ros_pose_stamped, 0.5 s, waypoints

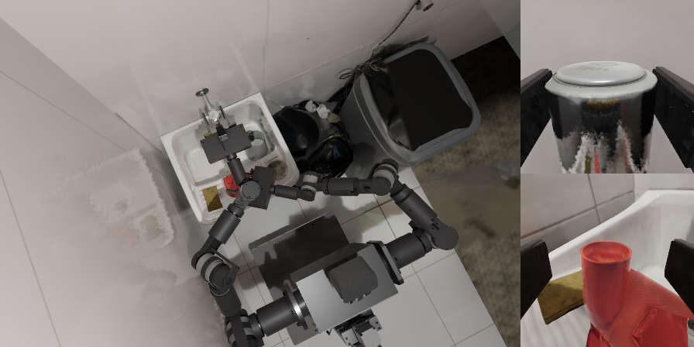R 504 189 72, 60 76 -26, 74 -65 -19, 71. L 716 150 286, 99 -4 11, -4 -100 0, 57. Camera 267 182 1394, 17 -8 -98, -43 -90 0
right_pose: {position: {x: 0.5038, y: 0.1890, z: 0.0718}, orientation: {x: -0.745, y: -0.272, z: -0.519, w: 0.319}}
right_gripper: {position: 0.0706}
left_pose: {position: {x: 0.7162, y: 0.1497, z: 0.2859}, orientation: {x: 0.669, y: -0.013, z: 0.743, w: 0.014}}
left_gripper: {position: 0.0569}

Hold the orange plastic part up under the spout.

right_pose: {position: {x: 0.5158, y: 0.2062, z: 0.0623}, orientation: {x: -0.745, y: -0.271, z: -0.518, w: 0.322}}
right_gripper: {position: 0.0306}
left_pose: {position: {x: 0.7161, y: 0.1505, z: 0.2868}, orientation: {x: 0.667, y: -0.031, z: 0.743, w: 0.035}}
left_gripper: {position: 0.0518}
